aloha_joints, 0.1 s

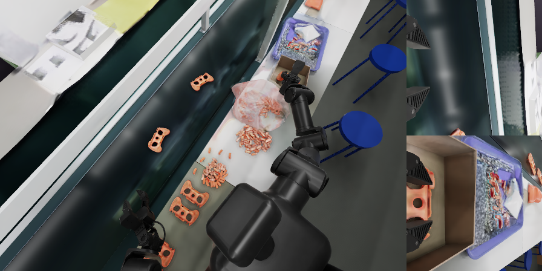R joints 11 -41 -47 -70 -58 29 -35, 247 -906 36, 18 -79 -59, -98 -22 0, 57. L joints 19 48 1 -144 68 43 44, 429 212 104, 81 -9 -58, -11 -99 0, 59. Camera 164 23 1018, 22 -26 -94, -75 -66 0
[0.337, 0.832, 0.009, -2.507, 1.190, 0.748, 0.765, 0.54, 0.188, -0.722, -0.816, -1.216, -1.005, 0.509, -0.606, 0.53]

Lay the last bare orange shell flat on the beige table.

[0.337, 0.832, 0.009, -2.507, 1.190, 0.748, 0.765, 0.55, 0.186, -0.724, -0.813, -1.215, -1.003, 0.513, -0.612, 0.55]
